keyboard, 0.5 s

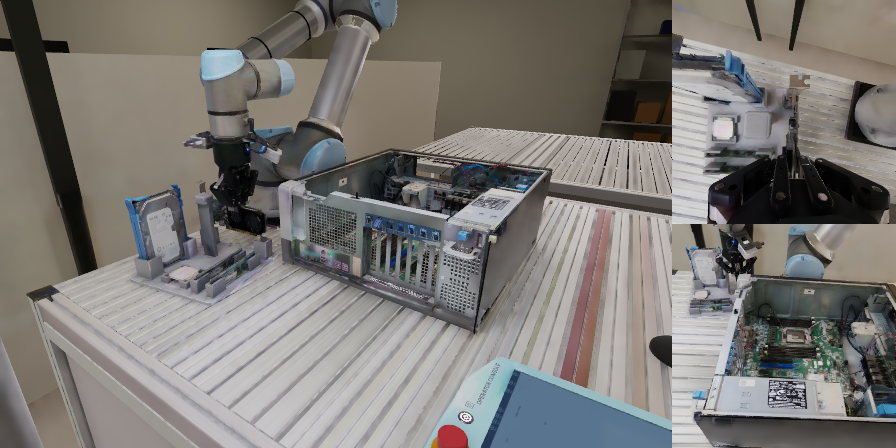R -209 293 790, -1 100 5, 40 -4 91, 15. Camera 388, 0 37 93, 100 0 0

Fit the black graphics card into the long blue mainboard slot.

> x14
